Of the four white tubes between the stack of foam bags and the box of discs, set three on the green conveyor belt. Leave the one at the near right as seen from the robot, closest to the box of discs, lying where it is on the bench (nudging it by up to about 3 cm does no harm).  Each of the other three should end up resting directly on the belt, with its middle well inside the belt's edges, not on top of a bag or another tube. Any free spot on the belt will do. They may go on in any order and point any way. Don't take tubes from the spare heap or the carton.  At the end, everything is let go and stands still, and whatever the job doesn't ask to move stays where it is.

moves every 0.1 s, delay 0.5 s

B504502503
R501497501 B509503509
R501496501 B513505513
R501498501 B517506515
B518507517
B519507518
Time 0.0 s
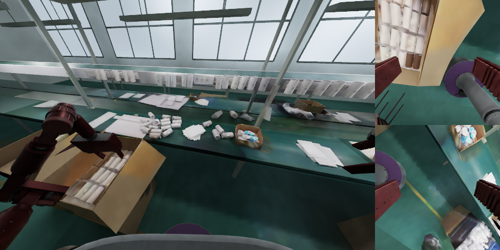C538 R616566294501593537577476559092e680536218 L397620335503599512600497501092e343608288 E500538

B519507518
B519507518
B519507518
B519507518
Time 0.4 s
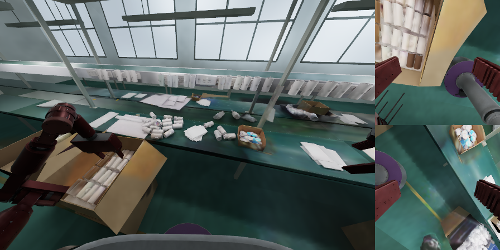C538 R620565298500593537576476560092e685535222 L401619336502599512600497502092e347607289 E500538

B519508518
B518508518
B518508518
B518507518
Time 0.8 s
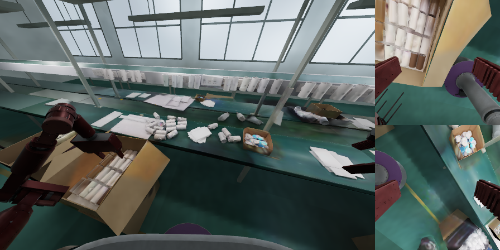C537 R618566298500593537576476561092e683536222 L398620334502599512600497503092e345608287 E500538

B519507518
B519507518
B519507518
B519507518
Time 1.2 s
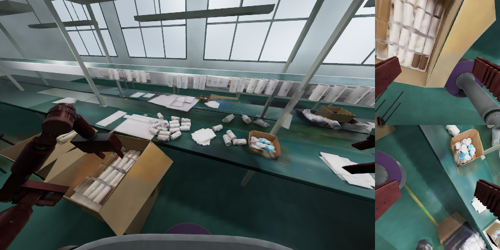C537 R618566296500593537576476560092e683536220 L399620333502599512600497503092e345608286 E500538

B519507518
B519507518
B519507518
B519507518
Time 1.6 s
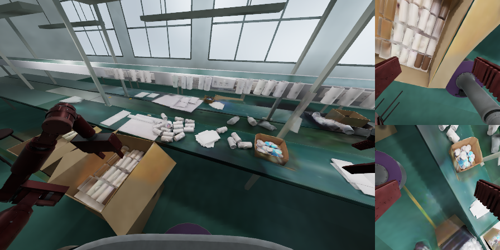C538 R616564298500593537576476560092e681533222 L397617335502599512600497502092e343605288 E500538

B519507518
B519507517
B518507517
B518507518
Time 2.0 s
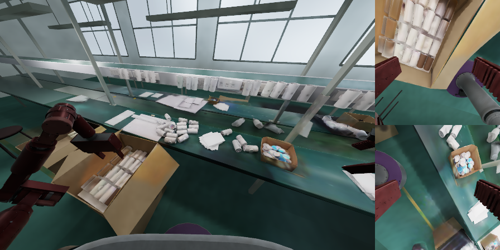C537 R619565298500593537576476560092e683535222 L400619336503599512600497502092e346607289 E500538

B518507518
B519507518
B519507518
B519507518
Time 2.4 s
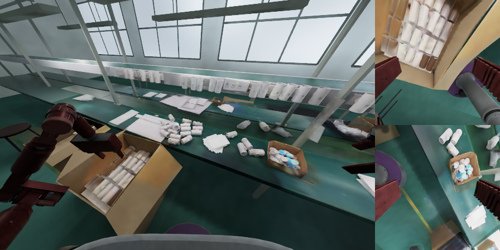C538 R618567298500593537577476560092e683537222 L399621337503599512600497502092e345609290 E500538

B519507518
B519507518
B519507518
B519507518
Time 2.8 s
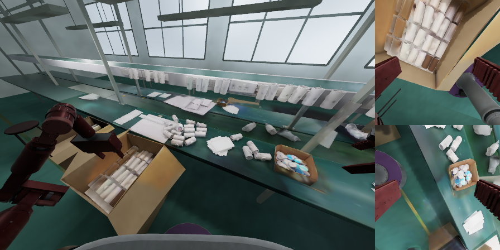C538 R621565300500593537577476560092e685535223 L401619338503599512600497502092e347607291 E500538

B519507518
B514506513
B510504508
B505502504
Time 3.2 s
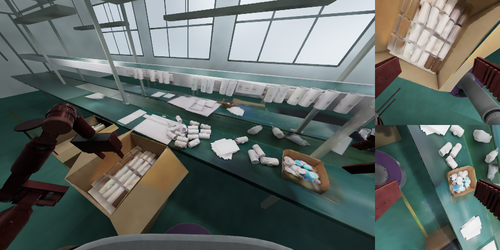C537 R619567297500593537577476560092e683537220 L400621336503599512600497502092e346609289 E500538

hold
hold
hold
hold
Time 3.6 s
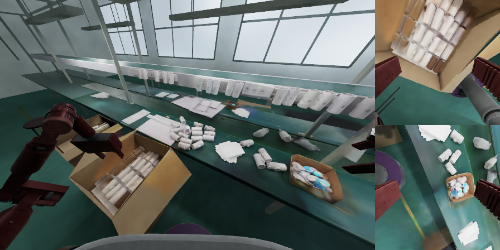C537 R619568294500593537576476561092e684538218 L400622331502599512600497503092e346610283 E500538

R499508510502506500478
R498516520504511500478
R498523530505516501492
R498529537507521501500
R498534542508523500500
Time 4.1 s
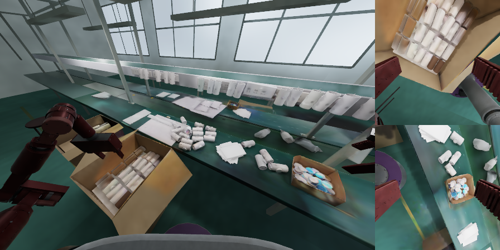C538 R618564295500593537576476561092e683534219 L398618331502599512600497503092e345606284 E500538

R498537545508524500500
R497538546507525500500e464437540
R496538547508525500500e454437555
R498538546508525500500
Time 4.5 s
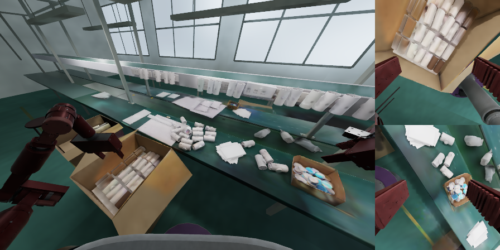C538 R617572305507590543587474541071e681528222 L398618331502599512600497503092e345606284 E500538

R497540546507524500500
R496540546507524499500
R496540546508525499500
R495540546508525500500
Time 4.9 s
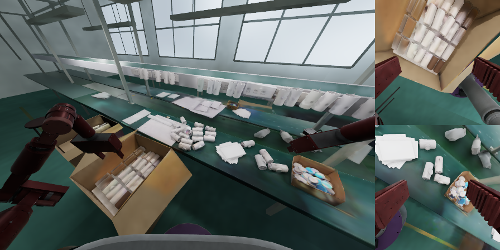C538 R616587325523585548596473500071e669507236 L398618331502599512600497503092e345606284 E500538

R495540546507525501500
R496540545507525501500
R495541545508525500500
R495538543508524500500
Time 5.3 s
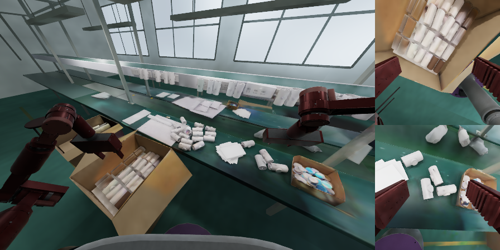C538 R616604345542579545588477459071e648496268 L398618331502599512600497503092e345606283 E500537

R496536543507524501500
R497533536506521501500
R496528530506518501500
R497523525504515501500
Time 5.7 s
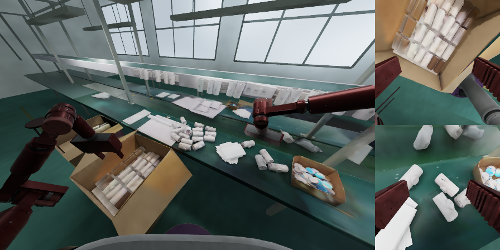C538 R615620366557574535565486425071e628506296 L398618331502599512600497503092e345606283 E500537

R497519520503511500500
R499510510502506500500
R499503502
hold
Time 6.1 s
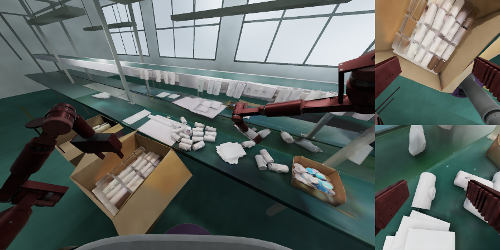C538 R613635385567571521533497406071e612527314 L398618331502599512600497503092e345606283 E500537

hold
R503510499
R506519498
R508525499
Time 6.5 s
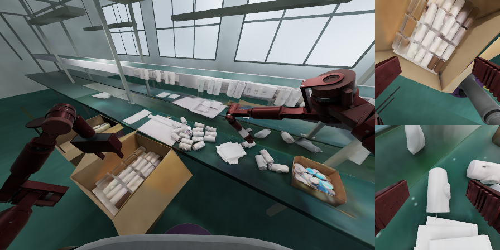C538 R613640390569571516523499403071e606536318 L398618331502599512600497503092e345606283 E500537

R509526501
R508525501
R508521501
R506515501
R504511501
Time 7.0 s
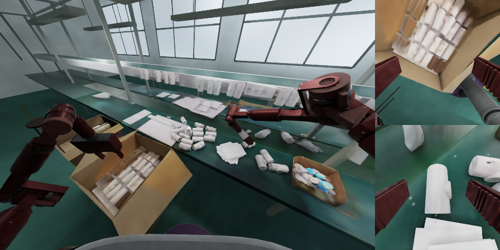C538 R614645389569571516523499403071e606539319 L398618331502599512600497503092e345606283 E500537

R502505500
hold
hold
hold
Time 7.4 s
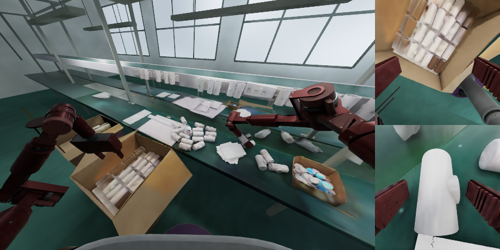C538 R617654390569571516523499403071e607545320 L398618331502599512600497503092e345606283 E500537

R500500500501499500461
R500500500500499500461
R500500500500500500483
R500500500500500500483
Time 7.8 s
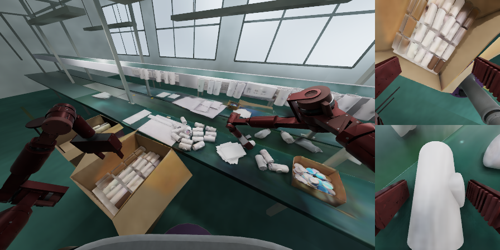C538 R618657390569571516523499403071e607547320 L398618331502599512600497503092e345606283 E500537

R500500500500500500484
hold
hold
hold
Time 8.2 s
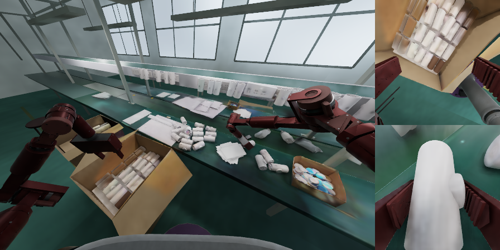C538 R618657390569571516524500403049e607546320 L398618331502599512600497503092e345606283 E500537

hold
R501487500
R502474501
R498469515500494500490
R492470527500488500490
R485485538501479500490
R480500546501472500490
R478505548500471500490
R478505547500471500490
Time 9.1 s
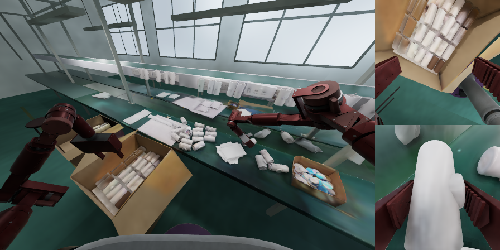C538 R618650391568571517525499403049e608543319 L398618331502599512600497503092e345606283 E500537

R479506547500471500490
R479506547500471500490
R479506547501471501490
R479506547501471501490
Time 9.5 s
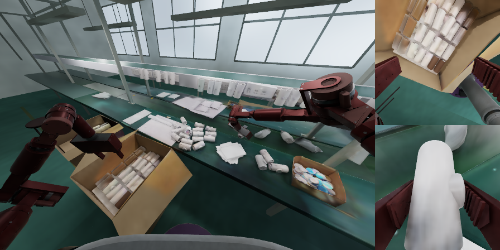C538 R611645409558571540557500418049e609538318 L398618331502599512600497503092e345606283 E500537

R482508542500474500490
R482511537500476501490
R488516528500487501490
R493520518
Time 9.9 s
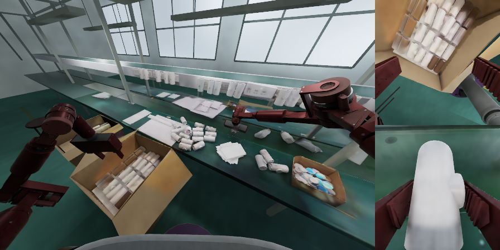C538 R599648432531571563590500457049e612544319 L398618331502599512600497503092e345606283 E500537

R495517511
R497512506
R498508502
R499502500
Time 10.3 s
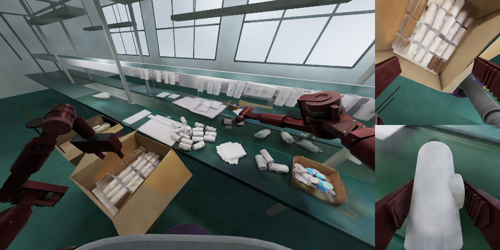C538 R593651448510571570599499488049e614554319 L398618331502599512600497503092e345606283 E500537

hold
hold
R500500500500499500522
R500500500500499500522
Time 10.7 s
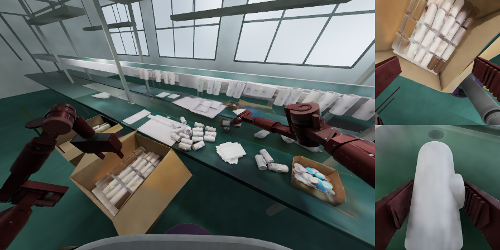C538 R592658452509571570599500488049e609564320 L398618331502599512600497503092e345606283 E500537

R500500500500500500508
hold
hold
hold
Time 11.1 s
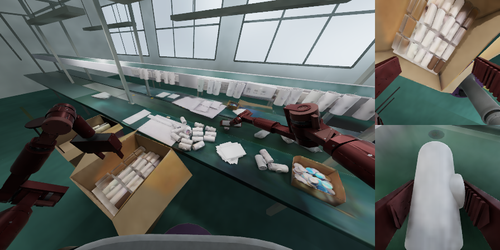C538 R591658452508571570599500488056e609564320 L398618331502599512600497503092e345606283 E500537

R499493489
R498486478
R498480467
R501476459
R507479451
R513483446501501499500
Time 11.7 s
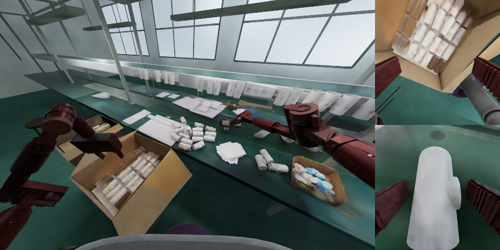C538 R590658451508571570599500489070e610562320 L398618331502599512600497503092e345606283 E500537

R517487444
R521491445500500499500
R522493445500501499500
R520494443500501500500
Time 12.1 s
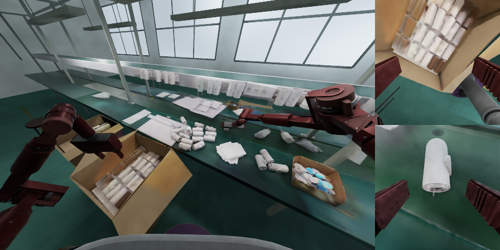C538 R590651435507571570599501488070e620544316 L398618331502599512600497503092e345606283 E500538

R522493444500502500500
R522493444
R522494444501501500500e538495468
R522494444501502500500e538498466
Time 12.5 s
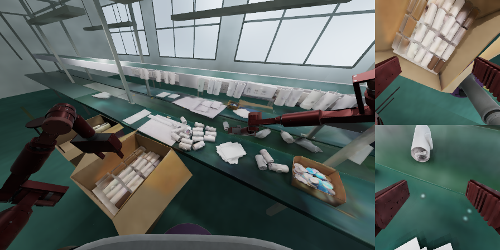C538 R597647410509571569599501486070e632528307 L398618331502599512600497503092e345606283 E500538

R521494445
R520494449500501500500
R518496456
R515496461500502500500
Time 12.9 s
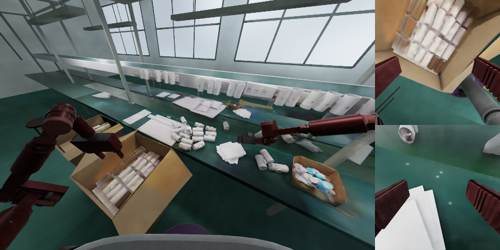C538 R606644385511571569599500484070e646522296 L398618331502599512600497503092e345606283 E500538

R512496469
R509497475e516503479
R505499488e510504488
R501500497
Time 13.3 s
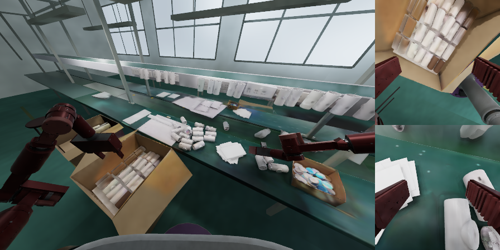C538 R615642362512571569598500482070e659520281 L398618331502599512600497503092e345606284 E500538

hold
hold
R499508494
R498516488500499500500
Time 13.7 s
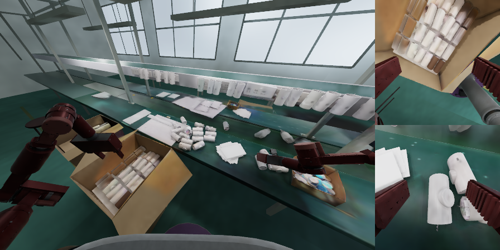C538 R619641349513571569598501480070e666520272 L398618331502599512600497503092e345606284 E500538

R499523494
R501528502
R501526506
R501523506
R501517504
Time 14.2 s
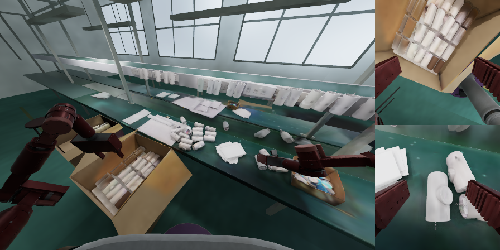C538 R619642348513571570598500481070e667522273 L398618331502599512600497503092e345606284 E500538

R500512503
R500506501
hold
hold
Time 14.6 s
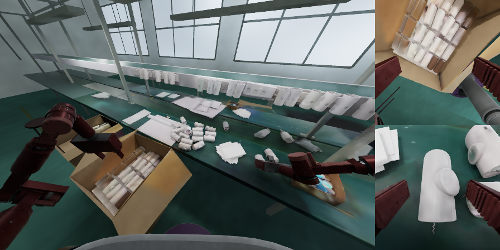C538 R620653348513571569598501481070e667529278 L398618331502599512600497503092e345606283 E500538

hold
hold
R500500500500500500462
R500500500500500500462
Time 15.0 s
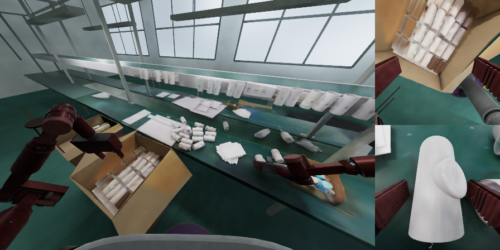C538 R620657349513571569598500481070e666532281 L398618331502599512600497503092e345606284 E500538

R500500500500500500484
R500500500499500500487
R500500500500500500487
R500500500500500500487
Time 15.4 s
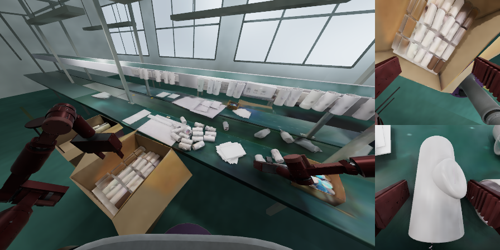C538 R620657349513571569598500481060e666532281 L398618331502599512600497503092e345606284 E500538

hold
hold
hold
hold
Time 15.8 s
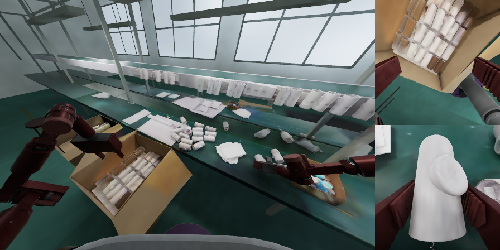C538 R620657350513571569598501481046e666532281 L398618331502599512600497503092e345606284 E500538

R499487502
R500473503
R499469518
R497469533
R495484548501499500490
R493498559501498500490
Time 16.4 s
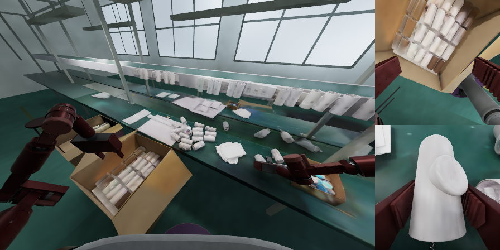C538 R620656350513572568598500481045e666531280 L398618331502599512600497503092e345606284 E500538

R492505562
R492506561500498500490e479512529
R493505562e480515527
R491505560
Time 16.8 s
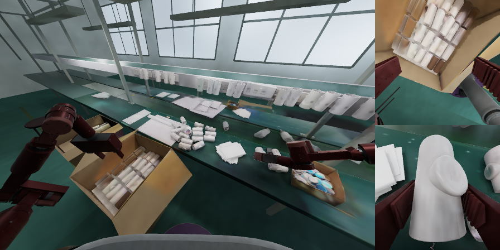C538 R619644363513571569598500482045e662523281 L398618331502599512600497503092e345606283 E500538

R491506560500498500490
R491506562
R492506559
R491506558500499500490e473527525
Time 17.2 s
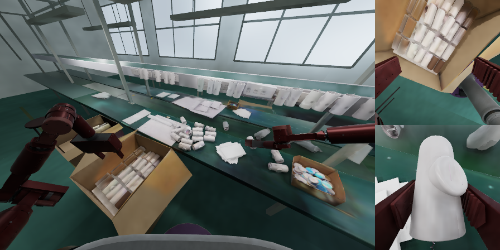C538 R617646386511571569599500485045e653525291 L398618331502599512600497503092e345606283 E500538

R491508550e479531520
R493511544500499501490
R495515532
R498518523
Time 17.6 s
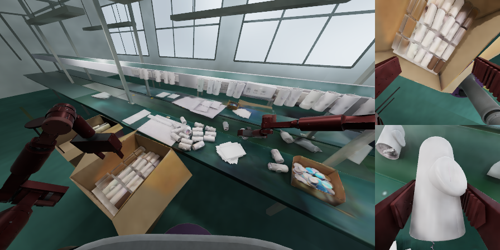C538 R614648413510571570599499486045e642532303 L398618331502599512600497503092e345606283 E500538

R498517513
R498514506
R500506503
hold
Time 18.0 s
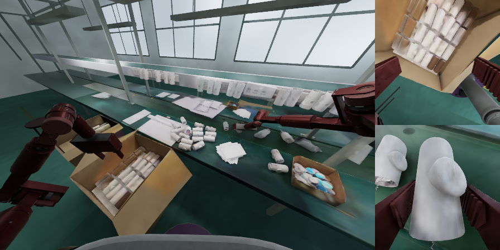C538 R611652434509571570599499489046e632544312 L398618331502599512600497503092e345606283 E500537

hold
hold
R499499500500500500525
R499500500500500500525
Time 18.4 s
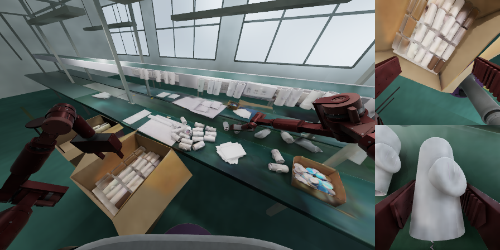C538 R611659439509571570599499489046e628552315 L398618331502599512600497503092e345606283 E500537

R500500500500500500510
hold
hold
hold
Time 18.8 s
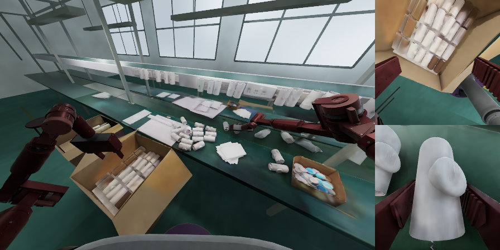C538 R610659439509571570599499489053e628552315 L398618331502599512600497503092e345606283 E500537

R499493489
R498487478
R498481467
R501477460
R510480453497501499500
R522482450495502498500
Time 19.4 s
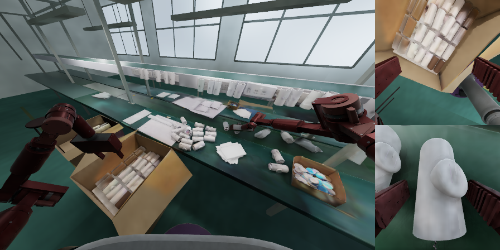C538 R610659438508571570599500489070e629551314 L398618331502599512600497503092e345606283 E500537

R530487450493503498500
R536489452492504498500
R538491453492505498500
R537490454493505498500e529485468
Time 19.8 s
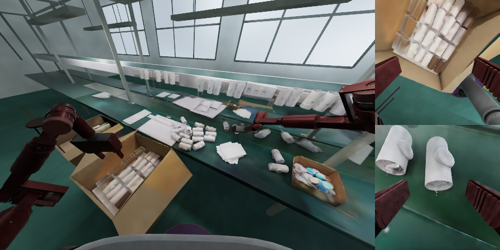C538 R610650420509572568599499488070e637536307 L398618331502599512600497503092e345606283 E500538

R537491452492504498500e529488466
R537491453492504498500
R535492455493505498500
R533492456493504498500
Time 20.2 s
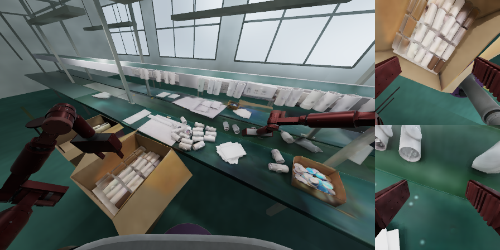C538 R623646402514578560599495484070e646525297 L398618331502599512600497503092e345606283 E500538

R529493462494503499500
R526494468495503499500
R520496474496502499500
R516496479497502499500
